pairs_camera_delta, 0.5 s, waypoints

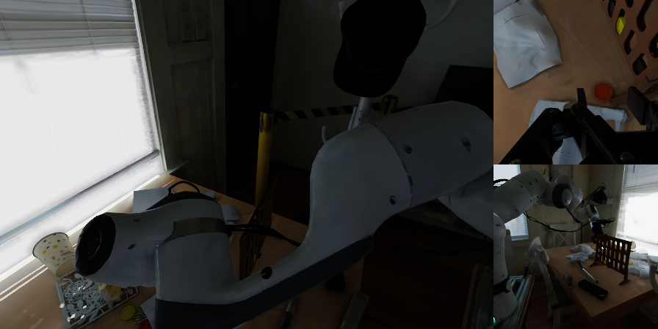R -86 244 569, 27 44 85, 79 40 -46, 48. Camera 642, 3 -85 -53

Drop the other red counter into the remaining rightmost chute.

position x=+16 y=+71 z=+63 rotation rx=+5.8 ry=+0.4 rz=-14.1 grip=-1
